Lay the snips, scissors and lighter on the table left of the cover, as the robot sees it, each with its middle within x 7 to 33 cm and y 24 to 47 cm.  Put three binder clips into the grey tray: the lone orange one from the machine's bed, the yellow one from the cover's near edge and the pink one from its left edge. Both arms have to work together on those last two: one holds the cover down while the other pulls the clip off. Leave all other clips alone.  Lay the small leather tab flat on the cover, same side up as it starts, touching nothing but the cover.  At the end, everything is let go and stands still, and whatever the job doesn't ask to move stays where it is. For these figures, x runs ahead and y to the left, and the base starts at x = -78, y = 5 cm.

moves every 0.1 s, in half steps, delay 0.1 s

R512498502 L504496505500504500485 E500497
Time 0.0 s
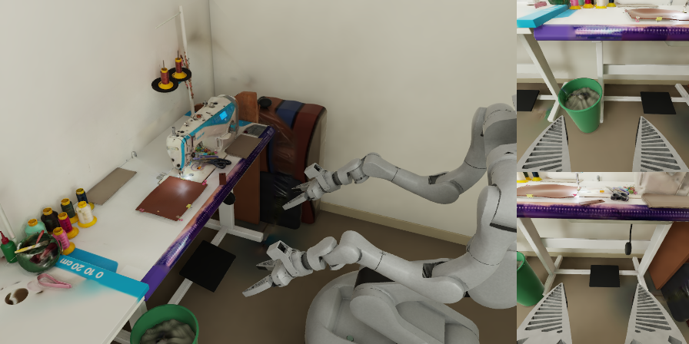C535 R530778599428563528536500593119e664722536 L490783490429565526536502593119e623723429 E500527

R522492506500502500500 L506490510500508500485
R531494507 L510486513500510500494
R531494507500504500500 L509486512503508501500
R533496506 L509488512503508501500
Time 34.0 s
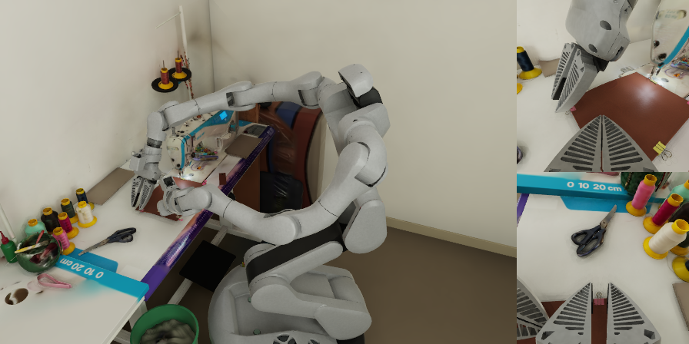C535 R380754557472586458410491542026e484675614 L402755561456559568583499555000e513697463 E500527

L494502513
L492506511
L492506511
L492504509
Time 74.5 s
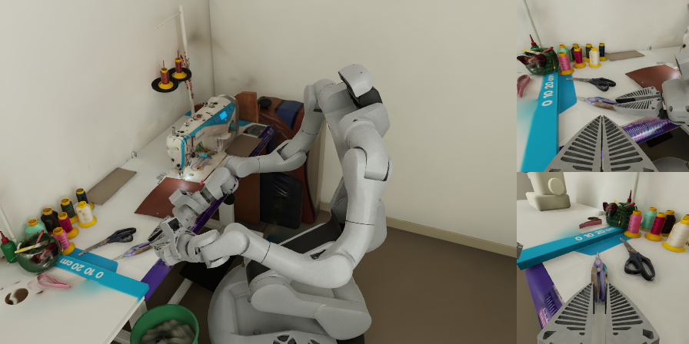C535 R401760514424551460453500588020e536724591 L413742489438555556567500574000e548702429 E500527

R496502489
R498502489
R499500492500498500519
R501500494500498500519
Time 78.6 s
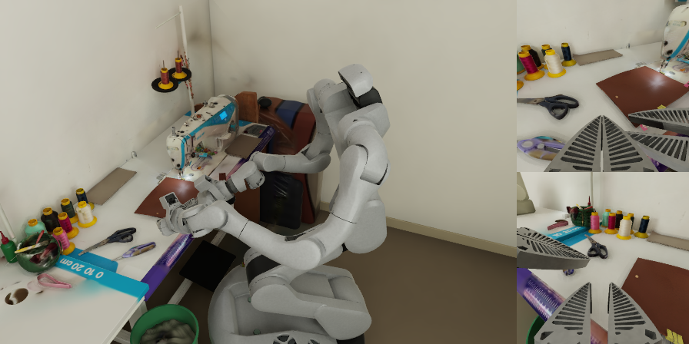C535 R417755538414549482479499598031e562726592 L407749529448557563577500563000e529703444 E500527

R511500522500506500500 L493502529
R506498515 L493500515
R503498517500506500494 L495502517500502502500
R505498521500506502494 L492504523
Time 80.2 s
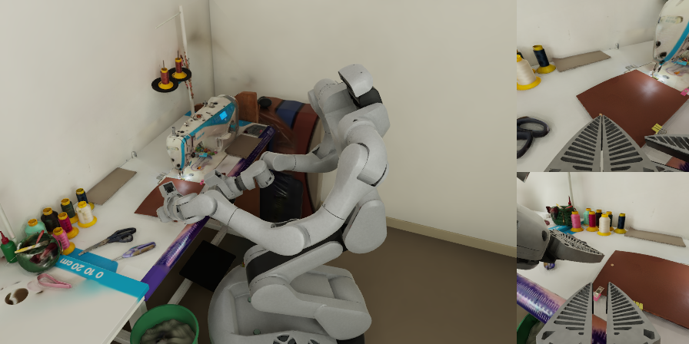C535 R424755551412548494493499600024e573724591 L404752550454558567582499558000e519700455 E500527

R511500522498506500500 L493502529
R508500515 L493500517
R509500518500506500500 L493502517500502500500
R510498524500508500500 L491506519
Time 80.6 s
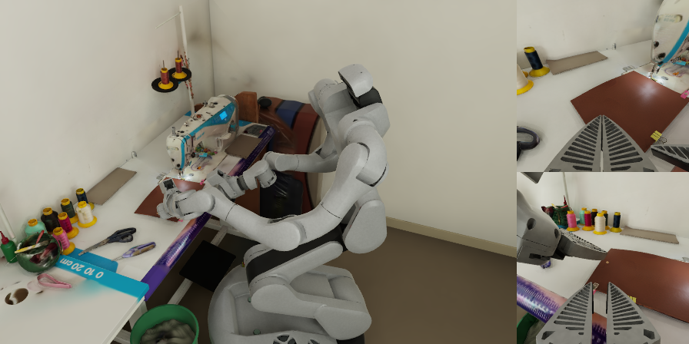C535 R426755553412548496496500600024e576723591 L403753555455559567583500556000e516699458 E500527

R512498526500508502500 L490504523
R510498524500508502500 L491504521
R510498524500506500500 L491504519500502500500
R511498520500506500500 L493504517
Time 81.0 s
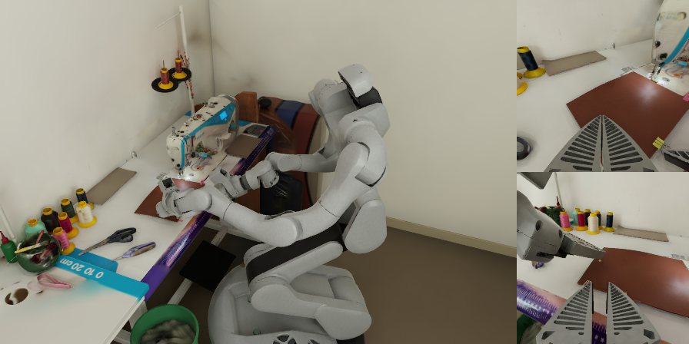C535 R428755557412548500500500600024e579722591 L402754559455559568583499555000e514698461 E500527

R509500518 L496502514
R508500515500504500500 L496504512
R506498515500504500500 L492506509
R505498517500506502500 L491506509
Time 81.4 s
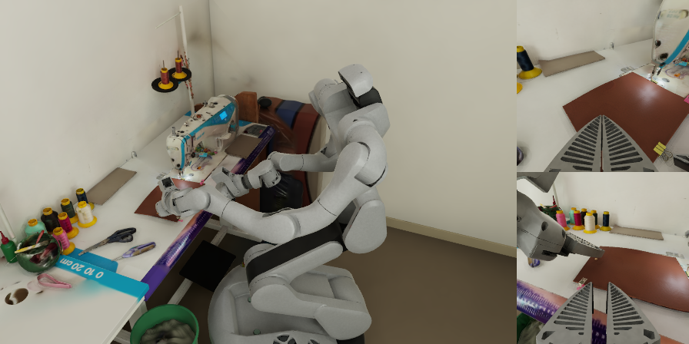C535 R430755560412548502502500600024e581722591 L401755561456559568584499555000e513697463 E500527

R503496517 L492504509
R506500513 L493504507
R506500513500504500500 L493504507
R506498515e510496489 L493504507
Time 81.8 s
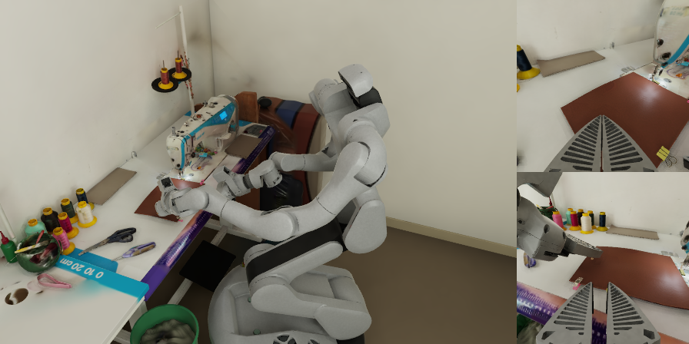C535 R431755562412547504505500600024e583721591 L400756563456559568584499555000e512696465 E500527

R506498515500504500500 L493504507
R506500513 L493506507
R504500513500504500500 L493506507
R506500513 L493504507
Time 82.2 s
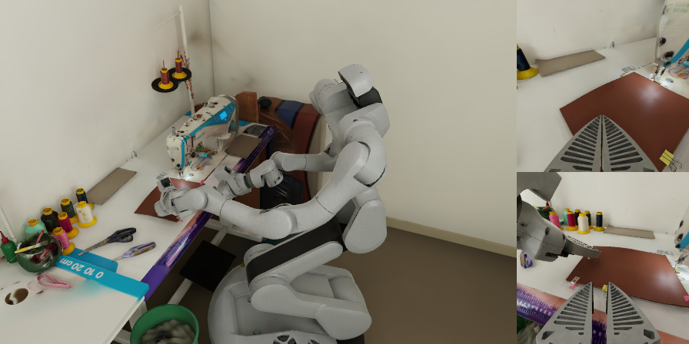C535 R432755564412547506507500600024e584721590 L400758564456559568584499555000e511695466 E500527

R506500513500504500500 L493504507
R506498513500506500500 L493504507
R502496512 L495504505
R501498504 L496500501
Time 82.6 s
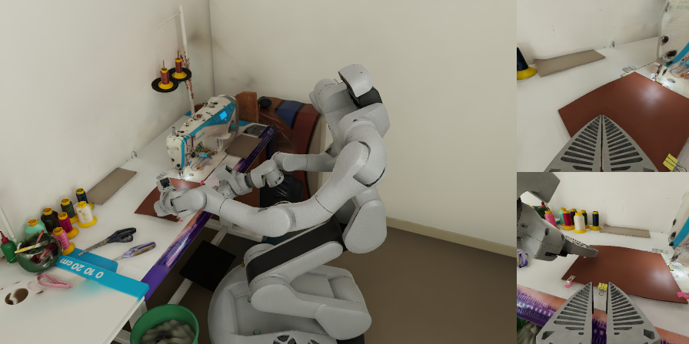C535 R433755566412547508509500600024e585720589 L399759565456559568584499555000e510694468 E500527

hold
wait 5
R498504502 L500502500
R494510501 L500504500
R492514501 L502506500
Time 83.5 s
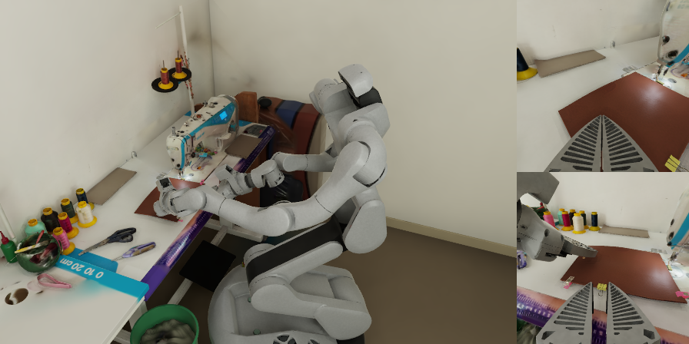C535 R433756566412547509510500599024e586720589 L398759565456559568584499555000e510694468 E500527

R490512500 L502506500
R489510502 L502506500
R491508505 L502508500
R491508503 L502508500
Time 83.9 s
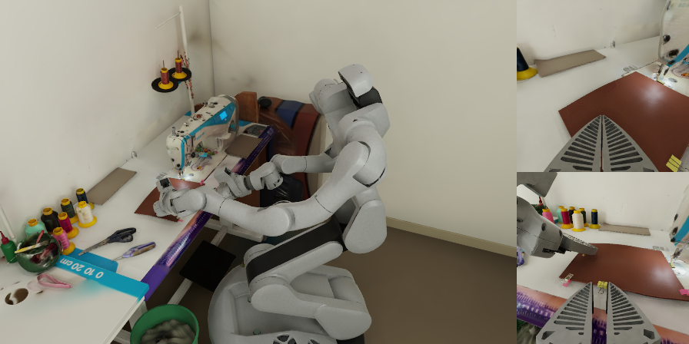C535 R432758566412548509510500599024e585720589 L398759565456559568584500555000e510694468 E500527

R491508503 L502506500
R491506503 L502506500
R491506503 L502506500
R493508503 L502504500
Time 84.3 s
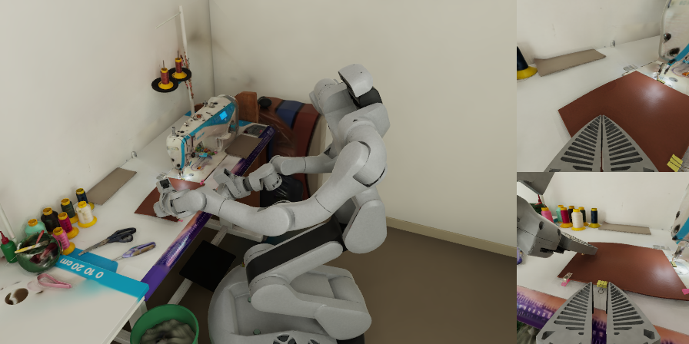C535 R431760566412547509510500599024e584721589 L398760565456559568584500555000e510694468 E500527

R493510503 L502504500
R493508503 L502504500
R495504503500500500476 L502508500
R496500501500500500476 L502510500
